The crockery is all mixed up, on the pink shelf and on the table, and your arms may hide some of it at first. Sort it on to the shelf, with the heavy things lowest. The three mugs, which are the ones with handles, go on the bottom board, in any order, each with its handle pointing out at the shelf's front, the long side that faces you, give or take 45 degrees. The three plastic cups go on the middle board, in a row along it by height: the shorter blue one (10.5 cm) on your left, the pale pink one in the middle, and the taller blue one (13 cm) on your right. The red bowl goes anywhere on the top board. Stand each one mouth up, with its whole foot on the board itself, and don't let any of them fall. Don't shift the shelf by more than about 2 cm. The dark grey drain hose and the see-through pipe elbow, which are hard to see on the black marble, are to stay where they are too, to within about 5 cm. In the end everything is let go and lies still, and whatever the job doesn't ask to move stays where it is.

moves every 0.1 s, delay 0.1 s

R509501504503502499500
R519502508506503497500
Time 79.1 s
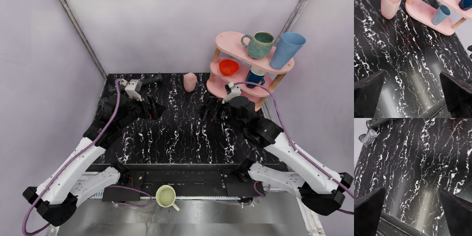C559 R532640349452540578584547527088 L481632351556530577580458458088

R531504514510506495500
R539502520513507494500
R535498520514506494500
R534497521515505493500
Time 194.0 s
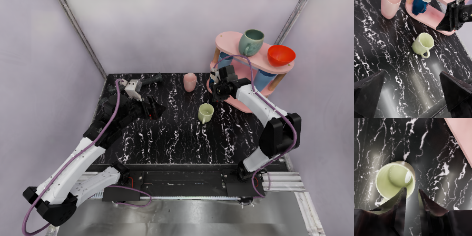C559 R553669386481580557596504526020 L481632351556530577581458458088

R487497468514511502500
R482509470516513502500
R480519472517515501508
R479520476518516501508
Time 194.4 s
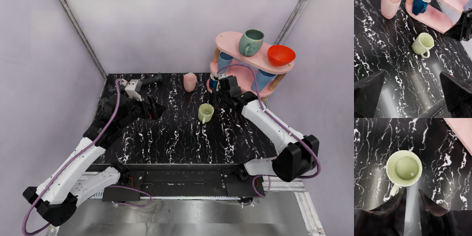C559 R550666373485571569598503519021 L481632351556530577581458458088

R482517483518516501506
R484520485517517500506
R486522484517517500506
R485525481517518499500
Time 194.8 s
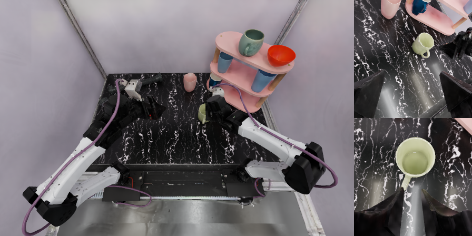C559 R543672364492561579600501510031 L481632351556530577581458458088

R487529480518518499500
R489529481519520499500
R493531484517519499500
R497536487518521499505
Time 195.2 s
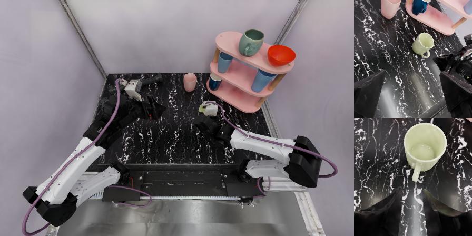C559 R537680356501549587600499500033 L481632351556530577581458458088

R500537489519521499505
R503531492517518499500
R506528495517516499500
R509522498517514499500
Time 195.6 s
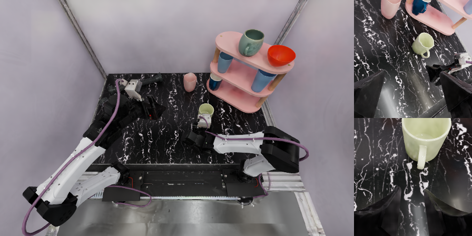C559 R534691352514539591599500485038 L481632351556530577581458458088

R510517499514511497500
R510512505511507496500
R510504510509505497500
R509500511508503497500
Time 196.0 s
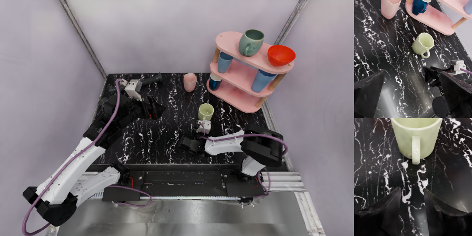C559 R534696353522531593597505476038 L481632351556530577581458458088

R512503510505502494500
R514505509503502491500
R514504509503501491500
R514505508502501491500
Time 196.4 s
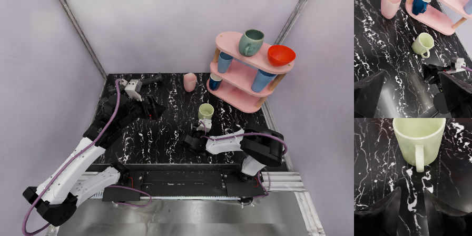C559 R534695356522528594596510475038 L481632351556530577581458458088

R514506507501501490500
R512505507501500491500
R511506504500500492500
R511508501500500492500
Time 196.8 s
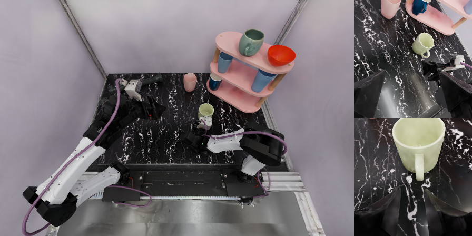C559 R535694360523526594596509474038 L481632351556530577581458458088

R509509498499500492500
R508509497499500492500
R510510496498500492500
R510510496498500492500
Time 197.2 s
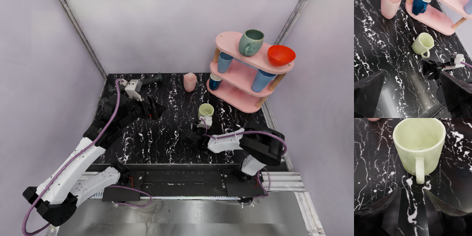C559 R535694360523525594596509474038 L481632351556530577581458458088

R509510496499500493500
R507507497499501494500
R504503499500501496500
hold
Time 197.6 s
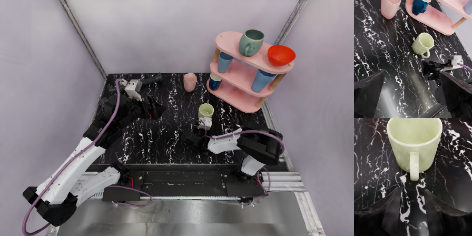C559 R538697359524526594597503475038 L481632351556530577581458458088

R501497500
R500498500
hold
hold
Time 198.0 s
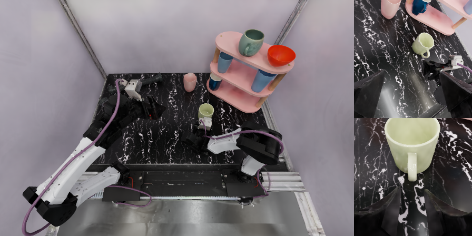C559 R538696359525525594597502474038 L481632351556530577581458458088

R498499501
R498499501
R498499501
R498499501
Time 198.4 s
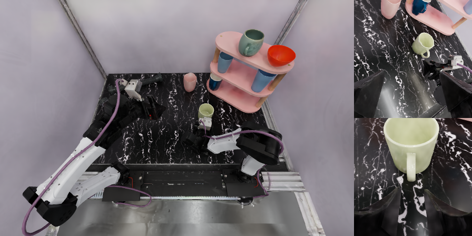C559 R539696359525524594596501474038 L481632351556530577581458458088

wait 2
R501500508
R504500516
R506500524
R508501526
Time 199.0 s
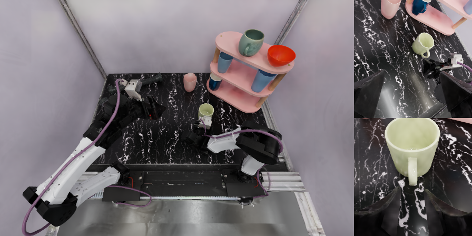C559 R539695362527523594596502472038 L481632351556530577581458458088

R504504518499497501500
R501504515498496501500
R499504514498496501500
R500504515498496501500
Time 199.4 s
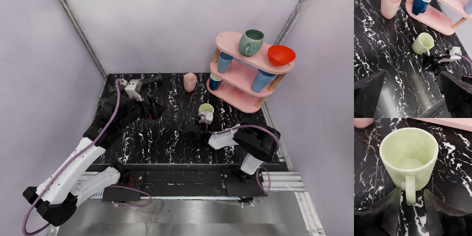C559 R542695368529522593595502470038 L481632351556530577581458458088

R499504511498496501500
R496503507499495501500
R494502503499495502500
R495503502499496502500
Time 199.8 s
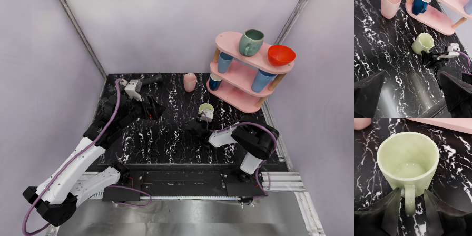C559 R543695371529522593595501470038 L481632351556530577581458458088

R497504501498496501500
R497504501498496501481
R498504500498497501481
R500504500499498501485
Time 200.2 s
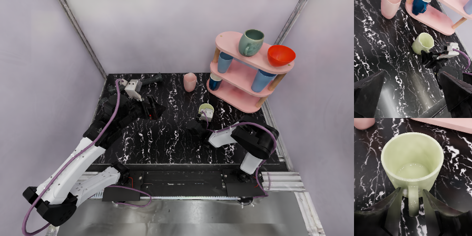C559 R541695372527523593596502472027 L481632351556530577581458458088

R500503499
hold
hold
hold
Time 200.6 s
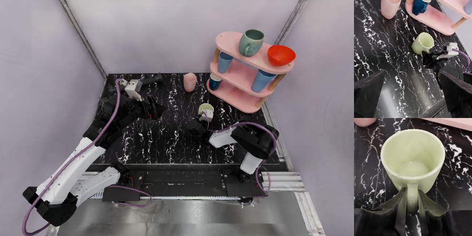C559 R541696372525524594596503474019 L481632351556530577581458458088

R501500500500501499481
R501500500500501499481
R501500500500501499489
R501500500500501499490
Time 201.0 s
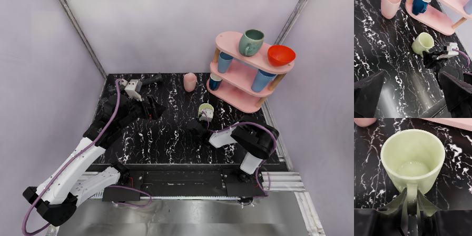C559 R541696372525524594596503474012 L481632351556530577581458458088

R501500500500501499490
R501492500
R501484500
R501484500
R501485499
R500485501
R499485502503501502490
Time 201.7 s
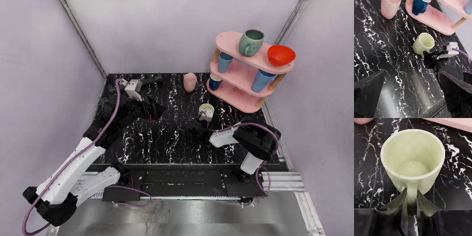C559 R542696371526526593596499474012 L481632351556530577581458458088

R499485502503501503490
R499486502503501503490
R498486502503501503490
R497487503504501504490
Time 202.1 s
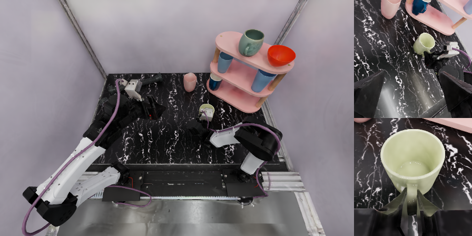C559 R543695371526527593596497474012 L481632351556530577581458458088

R496488504504501505490
R495489505505501505490
R495491505504501504490
R496493504504501503490
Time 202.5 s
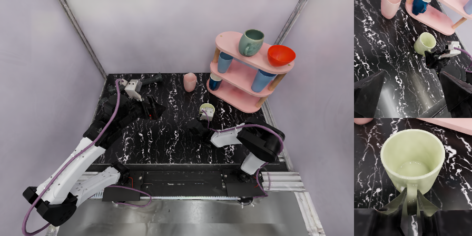C559 R542694371526526593596498474012 L481632351556530577581458458088

R497494503503501503490
R499496502
hold
hold
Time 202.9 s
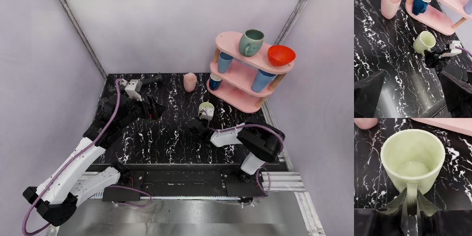C559 R541692372525525594597502474012 L481632351556530577581458458088

hold
hold
hold
hold
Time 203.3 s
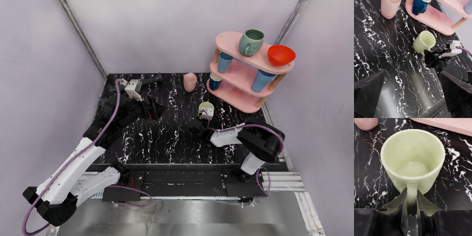C559 R541692372525525594596502474012 L481632351556530577581458458088

hold
hold
hold
hold
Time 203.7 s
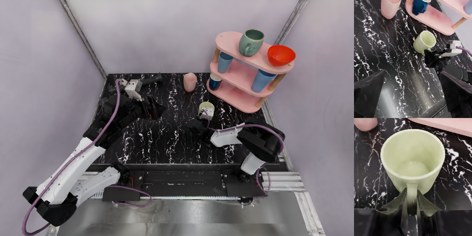C559 R541692372526524594596502473012 L481632351556530577581458458088

R509497497500504500490
R517493494499508500490
R531490492499511499490
R544488491499513499490
R547492491498512497490
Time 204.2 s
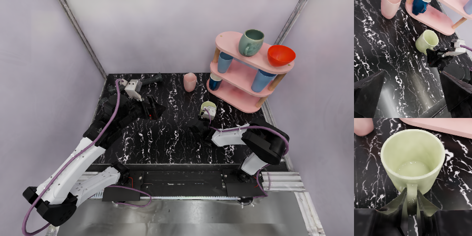C559 R544689371530524592595505468012 L481632351556530577581458458088

R552498488497512496490
R554505485495511494490
R555508484494510493490
R556505484494511494490
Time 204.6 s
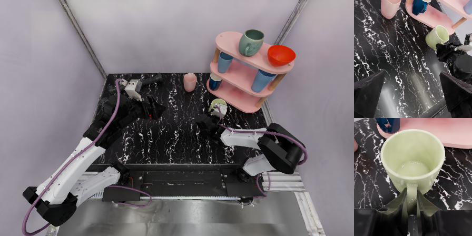C559 R558683371541522589590509457012 L481632351556530577581458458088

R554502484494512494490
R547502485493510494490
R545505486492510494490
R542509486491508493490
